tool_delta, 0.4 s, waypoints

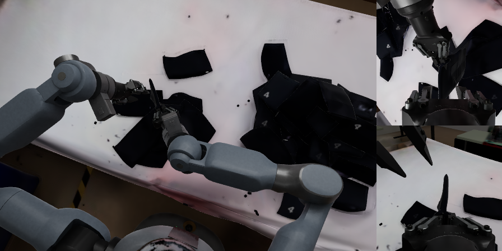R -107 947 416, -33 57 75, 92 0 40, 9. L -152 847 406, 38 87 30, -84 46 -29, 47. Camera 1228, 0 94 34, 100 0 0

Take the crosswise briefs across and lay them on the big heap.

R506522503495500502491 L500500500500500500501
